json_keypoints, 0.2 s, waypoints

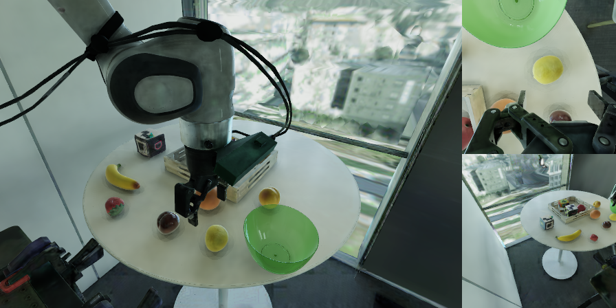R 431 -179 106, 0 0 -100, -100 2 0, 88. Camera 160 -414 449, 72 48 -50, 57 -82 2
{"arm": {"points": [431.1, -179.6, 226.4, 485.4, -180.5, 106.6, 377.4, -178.4, 106.3]}}

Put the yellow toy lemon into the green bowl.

{"arm": {"points": [435.0, -198.2, 202.3, 488.9, -199.4, 82.3, 380.9, -197.4, 82.3]}}
